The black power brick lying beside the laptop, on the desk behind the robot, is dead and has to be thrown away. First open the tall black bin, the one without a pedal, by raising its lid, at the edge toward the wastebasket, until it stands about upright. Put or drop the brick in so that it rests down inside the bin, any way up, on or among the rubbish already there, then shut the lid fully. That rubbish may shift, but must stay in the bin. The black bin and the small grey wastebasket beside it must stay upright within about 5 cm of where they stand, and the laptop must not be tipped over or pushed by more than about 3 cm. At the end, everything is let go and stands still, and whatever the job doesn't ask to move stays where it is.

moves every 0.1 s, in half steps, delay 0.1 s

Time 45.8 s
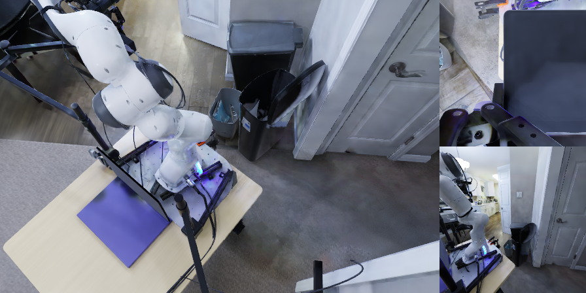C563 R412715461527594478435501424076e447669373

R571560558506534500490
R569562555506534500490
R569564553508534500490
R570566551508532502490
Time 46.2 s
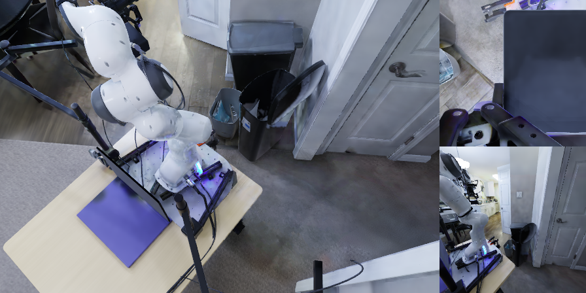C563 R424720469522595477423502436076e446669375

R572568550508532502490
R572570546506532502490
R572572544506532500490
R572574544506532500490
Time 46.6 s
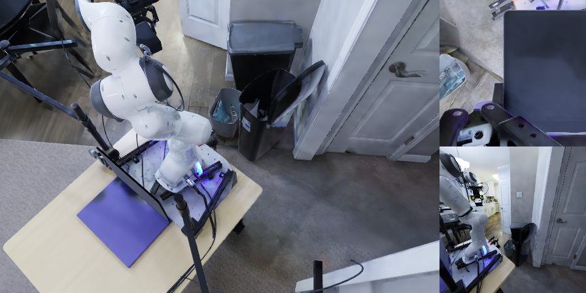C563 R435726476517596477414503450076e446669376

R570578542506530500490
R570580540506530502490
R570580540506530502490
R570582538506530502490
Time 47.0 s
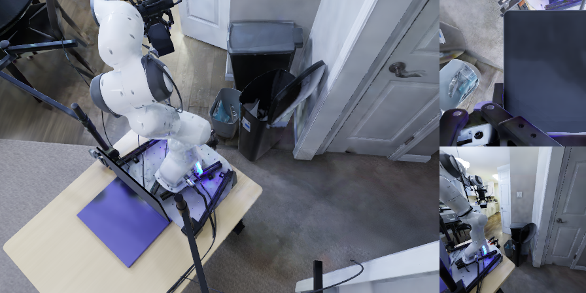C563 R447733483513597479407504464076e446668379

R570582538506530502490
R568582535506530502490
R568584533506530500490
R568584533506528500490
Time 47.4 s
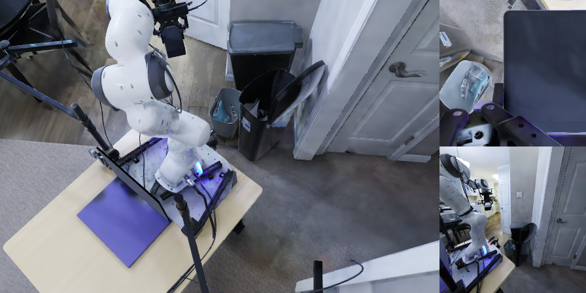C563 R458740488508598481402504478076e446668382

R566584533506528500490
R567586531506528500490
R565588531506528500490
R565590529504526500490
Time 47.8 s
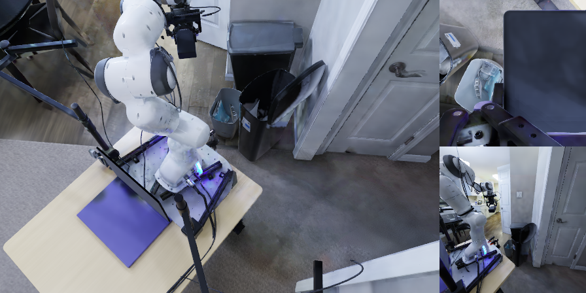C563 R470748493505599484400504492076e448667386

R563590527504526500490
R563592527504526500490
R561592527504526500490
R559594525504524500490
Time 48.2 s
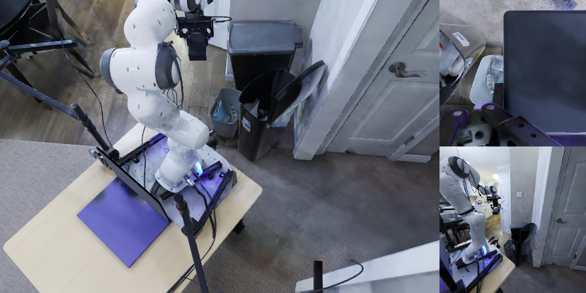C563 R482757498504599487400504505076e451666392

R557596525504524500490
R557596523504524500490
R555598523504522500490
R555598521504522500490
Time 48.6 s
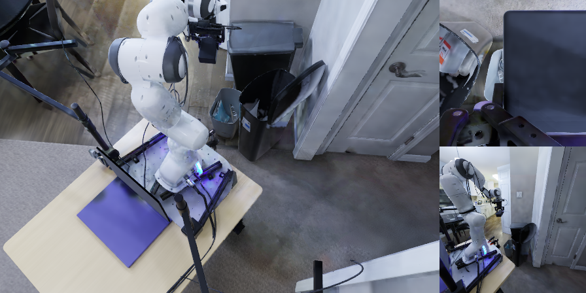C563 R493766502502600490402504517076e456665399

R551600521504522498490
R549602518502522498490
R547602516502520498490
R547602516502520498490
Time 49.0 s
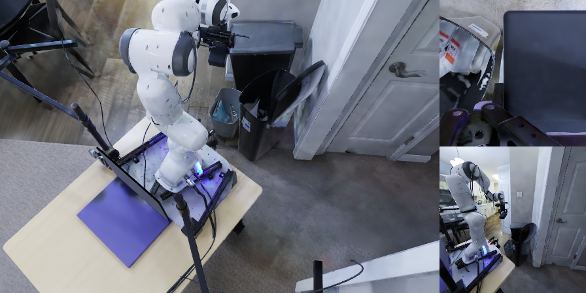C563 R505776506503600493404504528076e462665406

R545604516502518498490
R545604516502518498490
R543604518502518498490
R541604520502518498490
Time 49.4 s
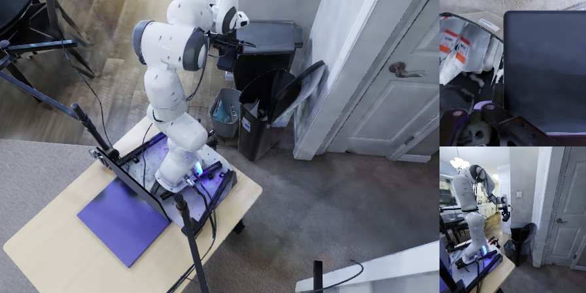C563 R515786508504600495407506537076e470667413

R539604520502516498490
R539604522504516498490
R537606520504516498490
R535606520502514498490
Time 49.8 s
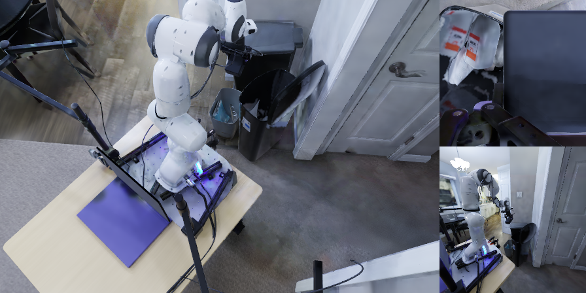C563 R526797510507600497411507545076e478670420

R533608518502514498490
R531608520502514498490
R531608520502514498490
R529608519502514498490
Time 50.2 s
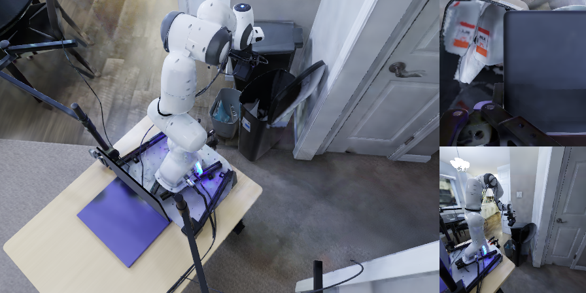C563 R536808512509600498415509552076e487674427

R529610519502514498490
R527610521502512496490
R525610521502512496490
R523612523502512496490
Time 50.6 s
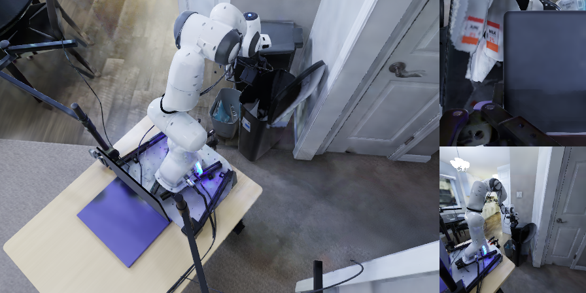C563 R546819513512599499420510559076e494681434

R521612523504512498490
R521612523504512498490
R521612521502512498490
R521614521502512496490
